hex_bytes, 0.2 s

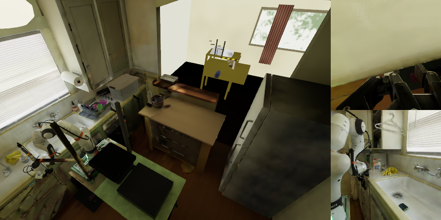R -1326 1690 862, -22 96 19, 68 1 73, 30. Camera 1755, 0 64 76, 100 0 0

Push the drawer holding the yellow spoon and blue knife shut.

6D78E67717E07678A2A91
